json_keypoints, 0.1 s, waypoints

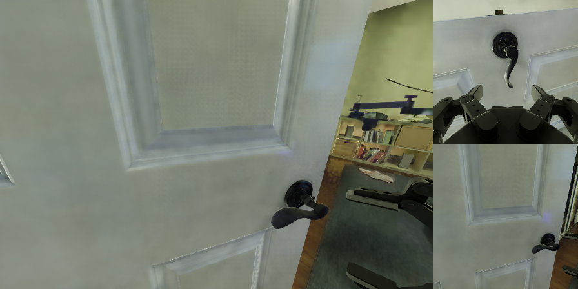R 433 244 162, 96 -12 -24, -22 21 -95, 85. Camera 476 447 317, 62 -71 -32, -75 -66 0
{"arm": {"points": [317.9, 257.9, 191.4, 444.8, 233.1, 212.2, 422.1, 254.9, 112.2]}}

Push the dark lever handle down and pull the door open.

{"done": true}
